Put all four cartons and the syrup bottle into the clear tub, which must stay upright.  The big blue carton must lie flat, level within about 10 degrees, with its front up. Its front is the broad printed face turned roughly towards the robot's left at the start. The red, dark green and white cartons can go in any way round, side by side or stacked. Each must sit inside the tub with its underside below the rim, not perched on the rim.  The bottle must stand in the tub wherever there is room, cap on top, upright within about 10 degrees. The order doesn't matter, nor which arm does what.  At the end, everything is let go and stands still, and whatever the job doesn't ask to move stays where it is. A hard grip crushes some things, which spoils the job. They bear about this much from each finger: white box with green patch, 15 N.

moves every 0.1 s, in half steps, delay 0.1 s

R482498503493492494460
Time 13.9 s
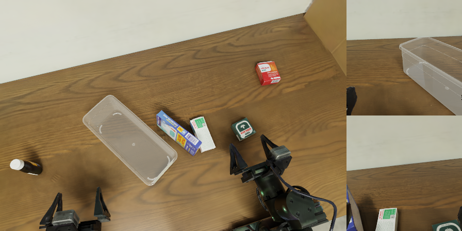C568 R549645293469508595594517529096 L439650260486511598599498514095

R467498507487486486460
R449494510480478477476
R441472510482472476493
R438462513486470475500
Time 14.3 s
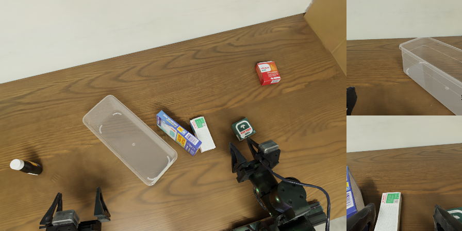C568 R543651294463527589593512535049 L439650260486511598599498514095

R435466514485470475500
R433474514483468472500
R433472516483468474500
R433470516485468475500
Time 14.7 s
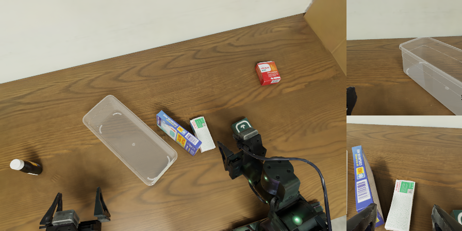C568 R534652296456548576588505547049 L439650260486511598599498514095

R430470517484466477500
R428470518484466477500
R430470519483466478500
R448470514493474488500
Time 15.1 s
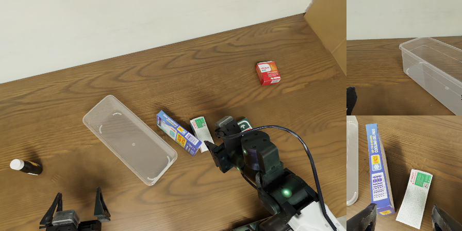C568 R525654297456569558580501560049 L439650260486511598599498514095

R452466515498478491500
R452470513495478490500
R450474514493478489500
R458472515498482493500
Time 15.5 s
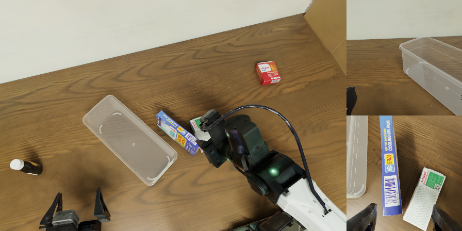C568 R519654299457576548574500568049 L439650260486511598599498514095

R463474512499484496500
R467476511497486495500
R467478511497486497500
R465478513497486497500
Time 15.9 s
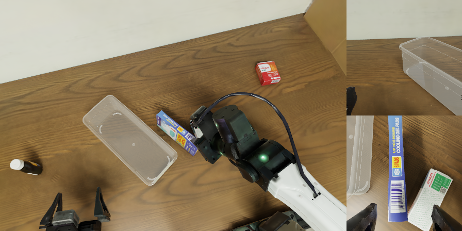C568 R516655299459581541570500572049 L439650260486511598599498514095

R466478511497486497500
R467480511497486497500
R474478509502490501500
R476476510505492504500
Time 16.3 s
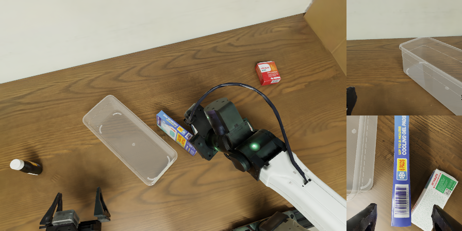C568 R514655300460585536567500574049 L439650260486511598599498514095

R481476507505494504500
R483476508505494504500
R483476509505494506500
R483476508505494506500
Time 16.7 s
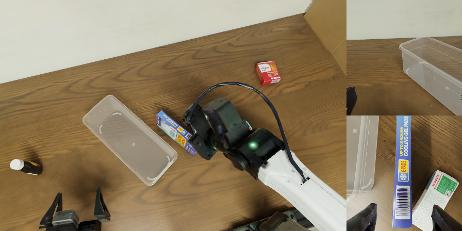C568 R513654300460584535566500575049 L439650260486511598599498514095

R486482506503496503500
R491490503
R496496501
hold
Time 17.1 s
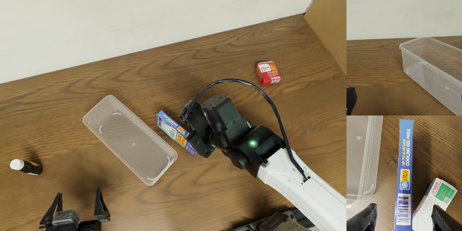C568 R512652301458583536565500576049 L439650260486511598599498514095

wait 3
R490522505
R483546509498500499500
R475566515
R478584512492504493500
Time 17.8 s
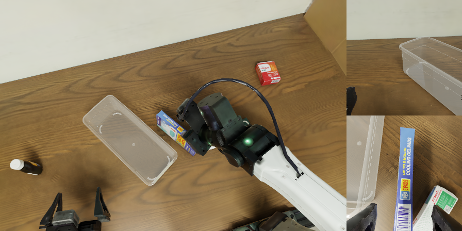C568 R507654304456581538563499577049 L439650260486511598599498514095

R491572503492504493500
R495566503492506493500
R498558506495508494500
R496560505495508494500
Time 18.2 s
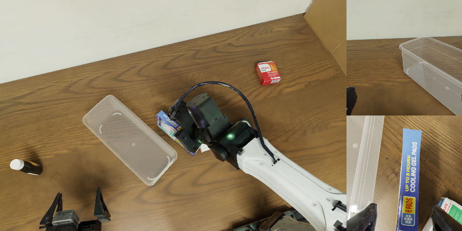C568 R502662307455582536563500578049 L439650260486511598599498514095

R504556501493508494500
R506548502495506494500
R506544502497506495500
R506540502497506495500
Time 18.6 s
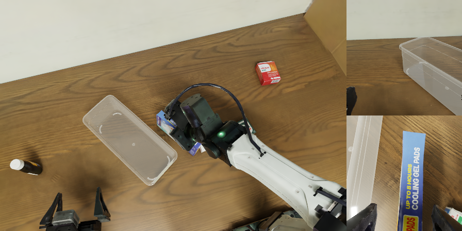C568 R500666309455582536563500578049 L439650260486511598599498514095

R508540500495506494500
R508538500495506494500
R506536502497506495500
R505530504499506498500
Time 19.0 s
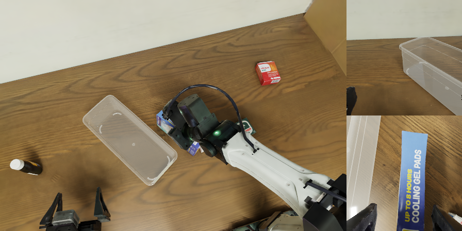C568 R499669310456582535563501578049 L439650260486511598599498514095

R508526500499506498500
R511522497497506495500
R514522496497506495500
R514522496497506495500
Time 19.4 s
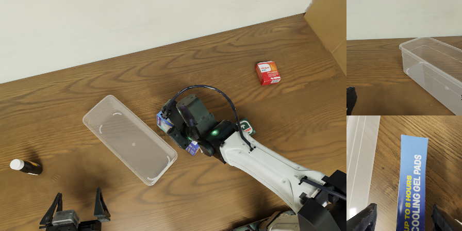C568 R498670310455582536563500578049 L439650260486511598599498514095

R514520496497506495500
R514522496497506495500
R512520495497506495500
R510516495497504497500
R506510495
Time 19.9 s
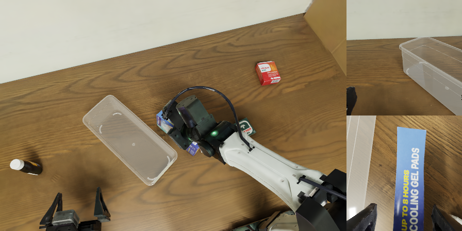C568 R499672310457583536565500576049 L439650260486511598599498514095

R503504497
hold
hold
hold
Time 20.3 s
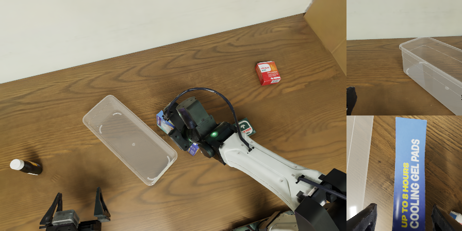C568 R500672310458583536565500576049 L439650260486511598599498514095

hold
R500498500500500500460 L500500500500500500482
R500498500500500500460 L500500500500500500482
R500498500500500500472 L500500500500500500491
R500498500500500500474
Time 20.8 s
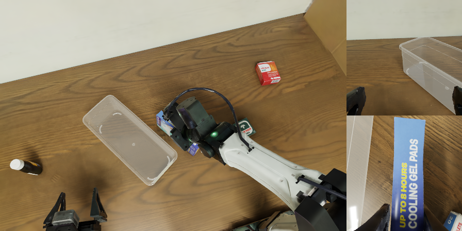C568 R500672310458583536565500576027 L439650260486511598599498514078

R500498500500500500474
R500498500500500500474
R497468503505500504490 L515494506496500499500
R494438507508500507490 L530486513494500498500
R493414510512500510490 L533478516492496498500
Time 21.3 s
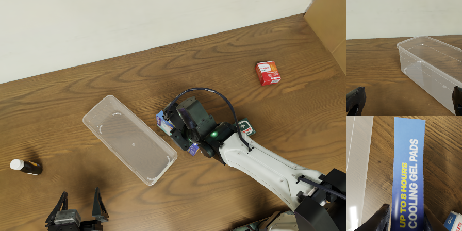C568 R500672309458584535565500576027 L441651261490514599599498511078

R489392516513500512490 L533460522492486498500
R484374520515500513490 L536456527488480497500
R504376535515500513490 L537462532487476496500
R526384545516502511490 L528464531489472495500
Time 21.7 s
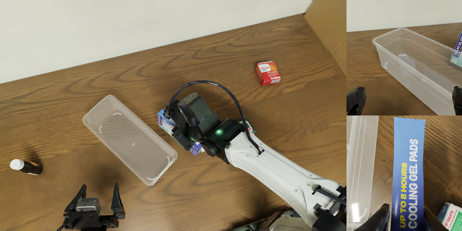C568 R501662308459584535565500576027 L455649265495526596600498506078

R527408541514502510490 L512466524495474494500
R538424549514498508490 L522464525496476493500
R546434549514494508490 L539464530492480491500
R558454557508494507490 L554468535488482492500
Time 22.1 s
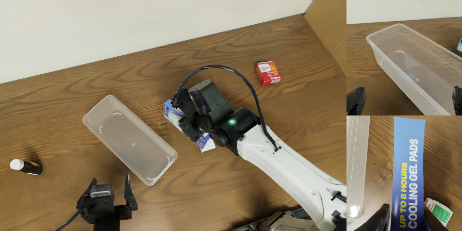C568 R509657314460584537568500573027 L462647270489534593599499512078

R556470556505492504490 L554472537490482491500
R533474545505490504490 L536472527497484491500
R533474545505490504490 L540472526497484491500
R545470547507490506490 L552476530492486491500
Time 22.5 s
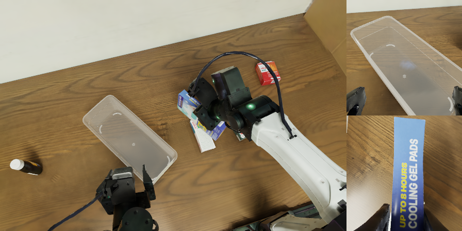C568 R518657320461585535568500573027 L471647274485544589599500517078

R560460559508492507490 L570472539491486489500
R563458560508490507490 L574482540489486488500
R560458559508490507490 L574480540489486486500
R558460559511488505490 L575482541489488486500
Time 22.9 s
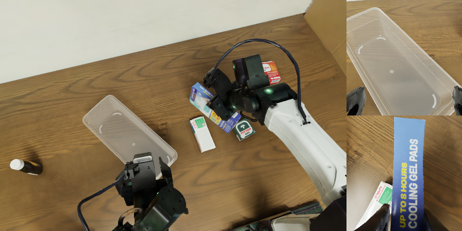C568 R531655328461585535569501572027 L483646280483555582598501520078

R558460559511488505490 L577486542489488486500
R560460559511488505490 L580494540487490488500
R564460559511490505490 L582504539485490487500
R564460559511490505490 L585510538485492487500
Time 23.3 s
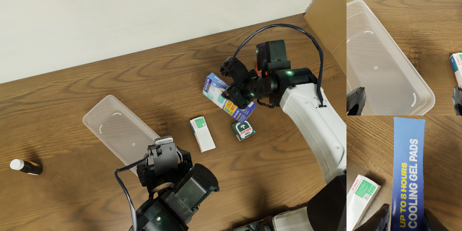C568 R542653336461585535568502573027 L494647286480563575597501525078

R564460559511490505490 L585518536483492487500
R563462560513490506490 L583524535483494487500
R559468555511488505490 L584532533483494487500
R555474547507488506490 L581538530481494488500
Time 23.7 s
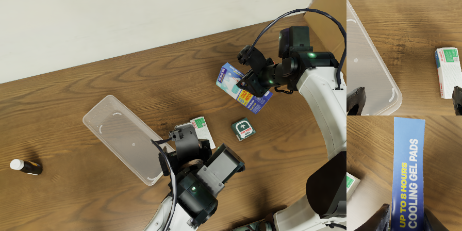C568 R554650343460585534568502573027 L507651292480572567596500529078

R532476534508488507490 L579544530481494488500
R512476524511490505490 L577548529481494488500
R498474514511492505490 L555534518486496490500
R496472513511494505490 L547536516488496492500
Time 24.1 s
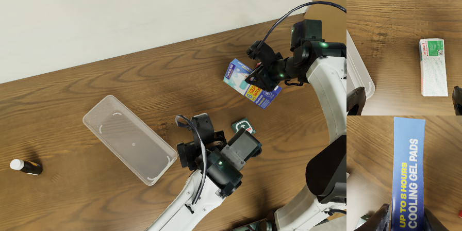C568 R558651346459585533566503575027 L517658297481579558595500532078

R498474514509494505490 L542534514487496494500
R498474514509496505490 L542538519489494495500
R499478510507496504490 L528532510490496497500
R501490504 L525528507493496496500
